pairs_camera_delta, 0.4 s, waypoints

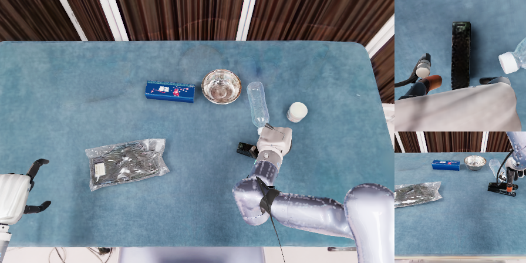R 211 65 826, 0 45 90, 33 -85 42, 59, tips 1 86 129, -8 135 150, -15 76 83, -32 81 78, -49 78 72. L -385 131 700, 42 -8 90, 3 -99 -10, 95, tips 10 70 139, 22 153 144, 24 81 83, 41 86 74, 58 82 68. Camera 843, 0 -35 -94

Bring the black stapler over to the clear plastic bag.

R: position x=-1 y=+2 z=+2 rotation rx=-0.2 ry=+0.0 rz=-0.1 grip=-2 | L: grip=-2
